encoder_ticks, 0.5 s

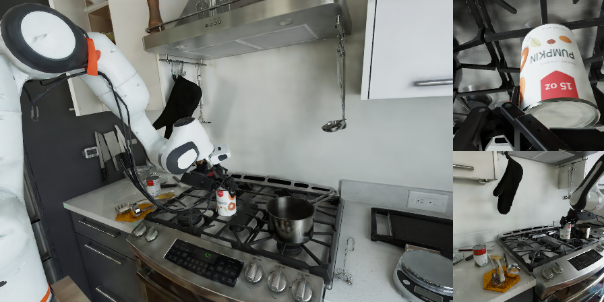R joints -5 9 3 -139 8 177 -9, 611 -40 177, 47 -2 -88, 4 100 0, 75. Camera -3 -559 546, 75 61 -24, 62 -78 -7
1986,2153,2081,471,2140,4063,1949,75

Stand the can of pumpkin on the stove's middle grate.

1976,2203,2095,476,2153,4105,1936,34
